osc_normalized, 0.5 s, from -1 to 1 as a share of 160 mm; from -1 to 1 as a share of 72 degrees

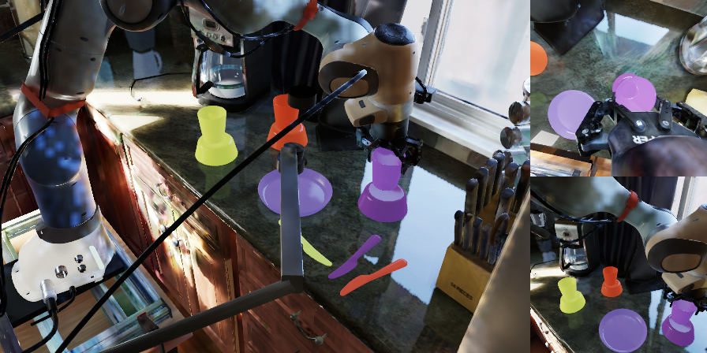R 613 -357 124, 25 6 -96, 26 -97 1, 76. Camera -147 -859 746, 50 62 -60, 78 -62 0

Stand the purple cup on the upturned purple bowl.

[0.004, 0.000, -0.001, 0.000, 0.000, 0.000, 0.18]
